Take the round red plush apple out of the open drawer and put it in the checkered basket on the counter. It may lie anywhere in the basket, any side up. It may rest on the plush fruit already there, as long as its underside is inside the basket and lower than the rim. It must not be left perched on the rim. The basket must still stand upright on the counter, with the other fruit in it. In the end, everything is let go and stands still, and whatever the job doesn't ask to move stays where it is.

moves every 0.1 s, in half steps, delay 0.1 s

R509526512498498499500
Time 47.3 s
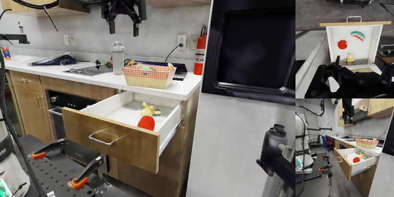C520 R480500390500599517412492546088e401426289

R518552523497494500500
R527576535496492499500
R528572533496492499500
R531576535496490499500
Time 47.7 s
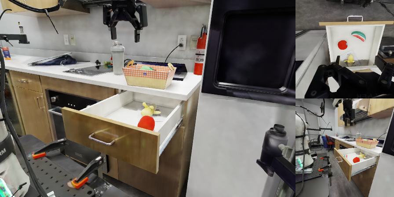C520 R482507393500599516411493545088e404424293

R534578538496488499500
R536584539496486499500
R531570533497488500500
R532574534496486499500
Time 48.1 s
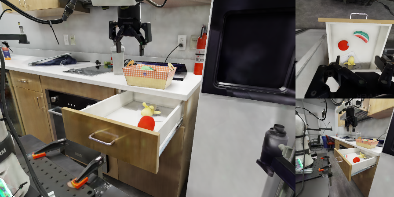C520 R485518397500599513409494540088e410422301

R533576537496484499500
R535584541496482499500
R531570535496486499500
R533572537496486499500
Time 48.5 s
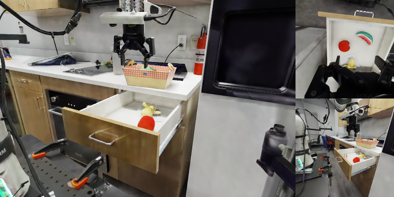C520 R488530401500599510406496534088e416420309

R535574541496486499500
R537580545496484499500
R533568539496486502500
R535574541494486501500
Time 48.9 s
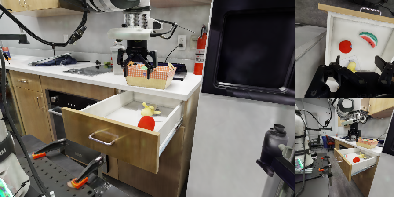C520 R491540404500600507404498527088e422420319

R536578542494486501500
R538586543496484499500
R534572538496486499500
R533578537496486499500
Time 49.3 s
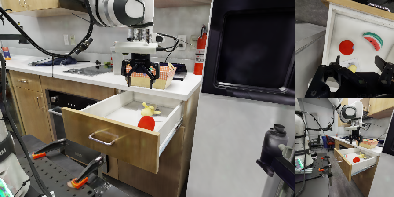C520 R494551408499600504402499521088e427422330

R533580537496488499500
R531586538497486500500
R529574534498488499500
R525570531498490499500
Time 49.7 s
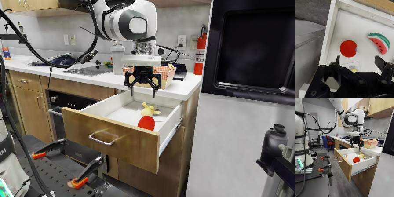C520 R496562411499600501401499515088e432425340

R521562528498492499500
R515554526500494500500
R515546523
R513540522501496498500
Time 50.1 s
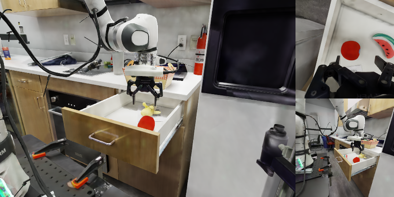C520 R498570412499600500401500512088e436429347

R515532521
R513528520
R513524520502496501500
R511524518
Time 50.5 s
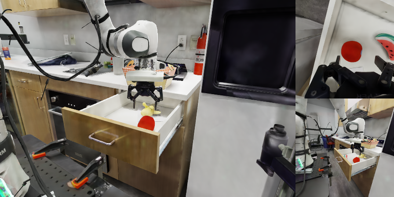C520 R498575413500600499401500511088e438431351

R513524517
R513520517
R512514514
R512508514
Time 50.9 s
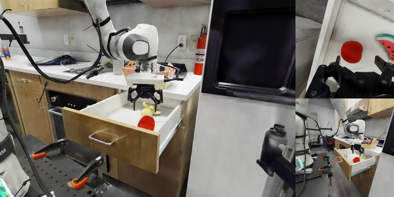C520 R498577413499600498400500510088e438432353

R512504514
R512504514
R510504513
R510504510
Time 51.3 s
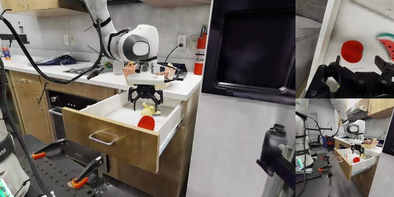C520 R499577414499600499400500510088e439432353

R508504506
R505502504
hold
hold
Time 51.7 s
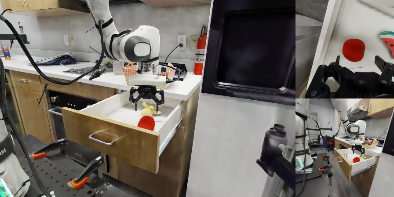C520 R500578415499600500400499509088e440433354

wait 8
R498518499
R498538499
R498556499
R498568499
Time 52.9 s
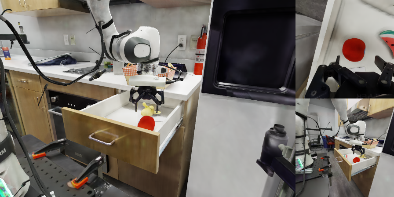C520 R500580415499600500400499510088e441434356

R500570497
R503566500
R504548501
R506540505
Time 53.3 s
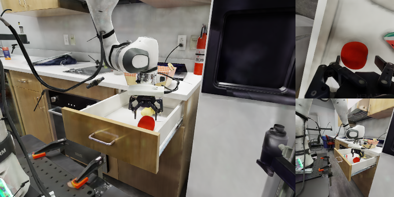C520 R499589414499600500400499510088e443438360

R506534505
R505532506
R505526504
R505524504
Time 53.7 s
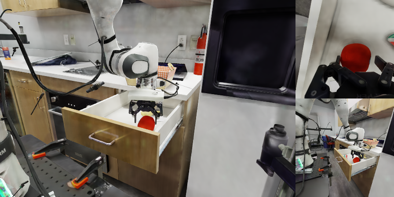C520 R499593415499600500400499510088e445441362

R505524504
R505524506
R504526505
R505524504
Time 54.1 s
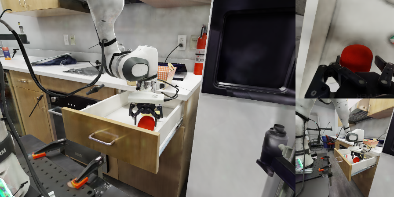C520 R499596415499600500400499510088e446442363

R505518504500498500460
R505512504500498500460
R505508504501498498460
R505506504501498498460
